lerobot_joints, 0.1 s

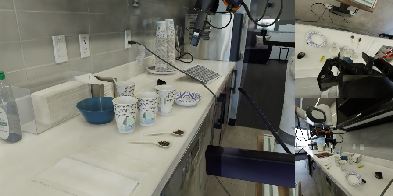R joints 3 -50 -11 -148 3 111 -15, 351 -26 294, 22 18 -96, -18 97 14, 86. Camera 153 798 374, 39 -87 -31, -91 -41 0
{"j1.pos": 2.5, "j2.pos": -49.5, "j3.pos": -11.4, "j4.pos": -148.0, "j5.pos": 3.1, "j6.pos": 111.5, "j7.pos": -15.3, "grip.pos": 98}

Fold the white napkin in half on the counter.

{"j1.pos": 6.3, "j2.pos": -44.2, "j3.pos": -2.9, "j4.pos": -148.0, "j5.pos": 7.4, "j6.pos": 117.2, "j7.pos": -5.6, "grip.pos": 91}
